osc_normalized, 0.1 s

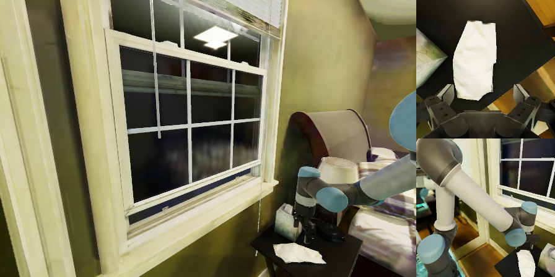R 453 -188 160, 0 0 -100, -76 65 0, 85. Camera 228 541 718, 75 -63 -20, -64 -77 0

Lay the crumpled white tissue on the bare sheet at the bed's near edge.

[0.004, -0.006, -0.010, -0.003, -0.003, -0.020, -1.00]
